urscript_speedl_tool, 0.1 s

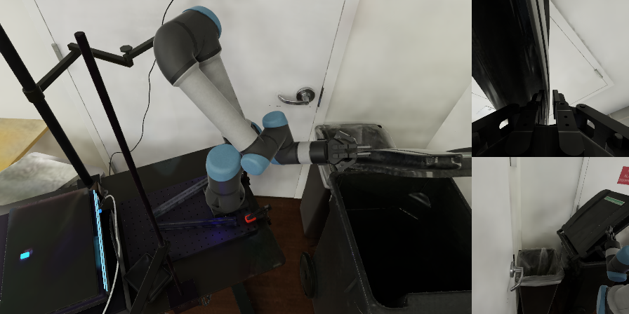R 381 666 608, 85 -42 -32, -4 -66 75, 12. Camera 1014, 0 75 66, 100 0 0

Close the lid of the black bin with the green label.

speedl(in_tool([-0.010, -0.056, 0.008, 0.10, 0.03, 0.14]), a=5)
rq_move(220)
